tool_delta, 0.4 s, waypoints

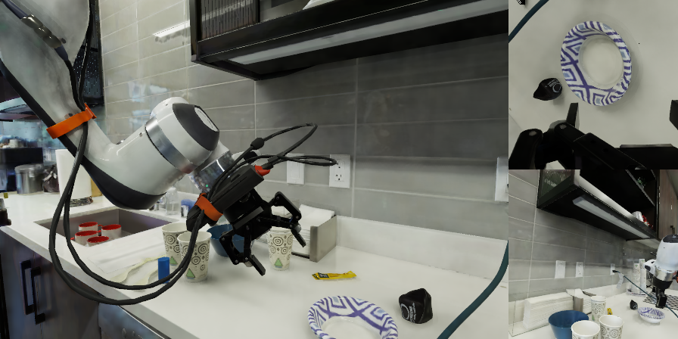R 53 215 489, 61 79 -5, -79 61 8, 84. Camera 364, 0 10 99, 100 1 0

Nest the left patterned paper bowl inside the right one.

R501500498500500500500
